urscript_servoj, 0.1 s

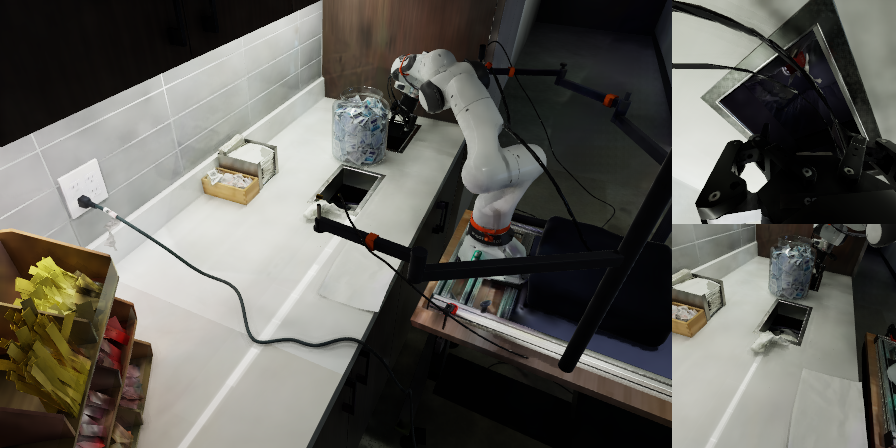R joints -36 55 -26 -67 46 115 -132, 530 -564 12, 28 16 -95, -83 53 -16, 87. Camera -102 1189 928, 37 -70 -62, -88 -48 2
servoj([-0.6198, 0.9669, -0.4599, -1.1658, 0.8083, 2.0052, -2.3075])
rq_move(1)

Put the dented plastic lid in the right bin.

servoj([-0.5968, 0.8460, -0.4987, -1.2136, 0.7523, 1.9316, -2.2707])
rq_move(2)
